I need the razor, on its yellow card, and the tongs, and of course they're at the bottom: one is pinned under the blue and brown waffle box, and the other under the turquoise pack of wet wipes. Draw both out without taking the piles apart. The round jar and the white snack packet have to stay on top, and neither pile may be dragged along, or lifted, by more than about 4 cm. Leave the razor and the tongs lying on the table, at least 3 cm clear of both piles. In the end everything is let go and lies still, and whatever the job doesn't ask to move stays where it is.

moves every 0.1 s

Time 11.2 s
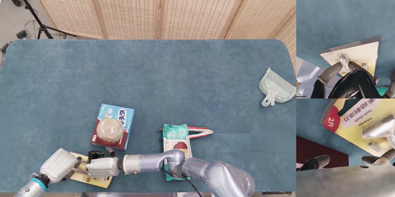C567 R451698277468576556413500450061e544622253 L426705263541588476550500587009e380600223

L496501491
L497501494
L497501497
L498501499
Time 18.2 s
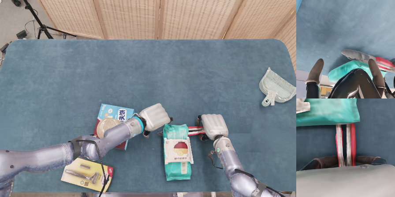C567 R550703301463593498496501600029e599620228 L505694301524590463584500555089e421607258

hold
hold
R500500503
R500500507500502500490
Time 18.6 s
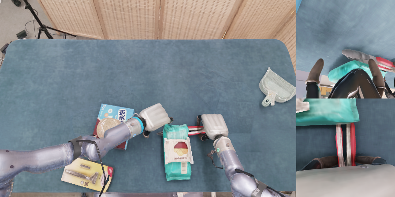C567 R550703302463593498497501600029e599620228 L505694301524590463584500555089e421607258

R500500513500503500490
R499500518500504500490
R499500520500504500490
R498499520500504500490
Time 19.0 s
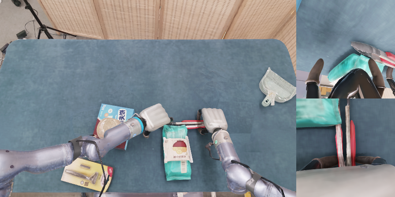C567 R551703308463593499503502600029e596621232 L505694301524590463584500555089e421607258

R497499520500504500490
R497499521501505500490
R497499525501504500490
R497499527500504500490
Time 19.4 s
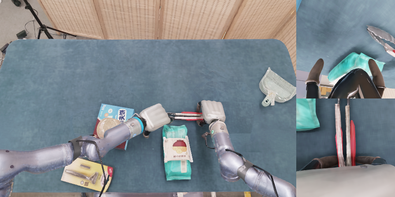C567 R551703317463593502510502600029e591621238 L505694301524590463584500555089e421607258

R497499529
R496499529
R496499525
R497499520
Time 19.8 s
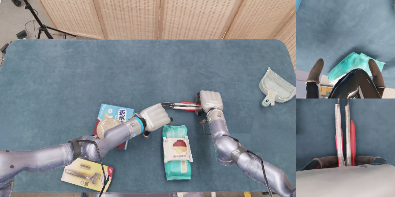C567 R550703328463593502511502599029e585620244 L505694301524590463584500555089e421607258

R497499513
R497499509
R497499505
R498499502
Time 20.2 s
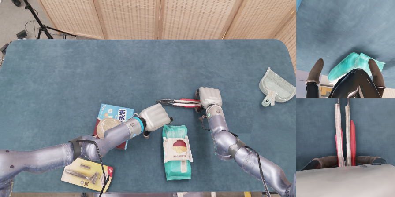C567 R550703330463593502511502599029e583620245 L505694301524590463584500555089e421607258

R498499501
R498499501
R498500501
hold
hold
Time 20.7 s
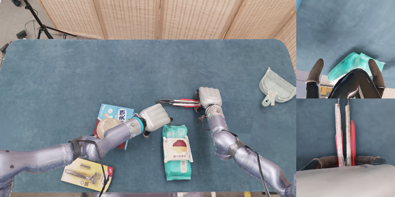C567 R550703331463593502511502599029e583620245 L505694301524590463584500555089e421607258

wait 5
R500499500500500500531 L500497500
R500499500500500500531 L500494500
R500496500500500500522 L500487499
R500492500500500500510 L500482499
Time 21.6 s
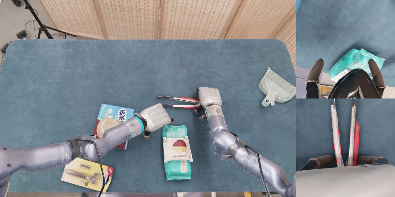C567 R549702331463593502511502599049e583619246 L506691300523590463584501554089e422602259

R504482500500500499506 L500477499
R508475500 L499474498
R510470502 L499475498
R511469502 L499477499
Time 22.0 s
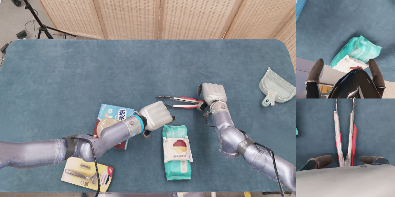C567 R551693331463593502510502599050e588613247 L506681299523590463584501554089e422592262

R510474501 L499483499
R508479501 L499488500
R505490499 L499494500
R504496500 L500497501
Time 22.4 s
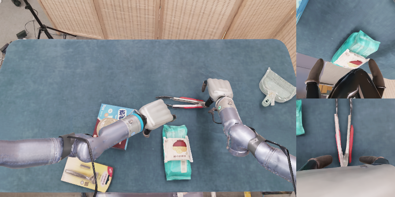C567 R554686331463593503511501599050e591607247 L506677298523590463584501554089e422587262

R502500499
R502501499
R501501499
R501501499
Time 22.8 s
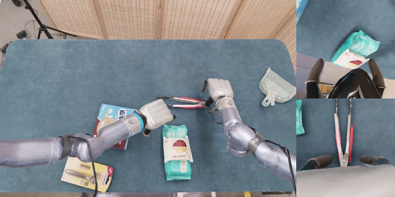C567 R554686331463593503511501599050e591607247 L506677298523590463584501555089e422587262

hold
hold
hold
hold
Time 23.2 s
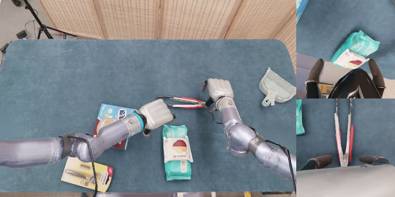C567 R554686331463593503511501599050e591607247 L506677298524590463584501555089e422586262

hold
hold
hold
hold
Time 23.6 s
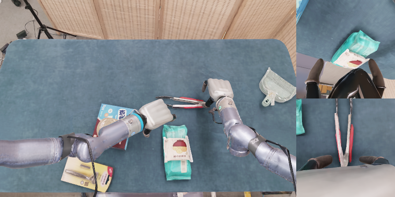C567 R554686331463593503511501599050e591607247 L506677298524590463584500555089e422586262

done
